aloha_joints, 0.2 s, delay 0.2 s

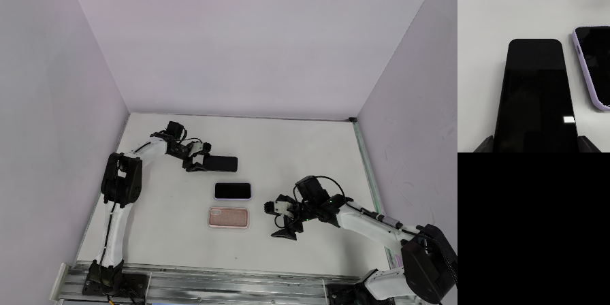R joints 37 86 48 -22 -35 -43, 210 -119 109, -3 71 -71, -100 -1 3, 94. L joints -14 141 108 -37 51 66, 476 145 51, 2 -80 -60, -100 0 -3, 71. Camera -117 17 992, 56 3 -83, 5 -100 0
[-0.246, 2.454, 1.881, -0.646, 0.896, 1.156, 0.75, 0.645, 1.501, 0.834, -0.387, -0.619, -0.755, 0.99]

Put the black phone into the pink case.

[-0.249, 2.160, 1.524, -0.598, 0.889, 1.176, 0.32, 0.645, 1.501, 0.834, -0.387, -0.619, -0.755, 1.00]
